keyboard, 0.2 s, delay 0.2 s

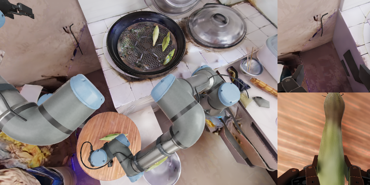R -187 1022 -47, 1 100 1, -20 0 98, 41. L -543 473 569, -4 87 50, 100 2 4, 88. Camera 1221, 0 93 37, 100 0 0

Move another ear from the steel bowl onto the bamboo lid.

R> f5 x41
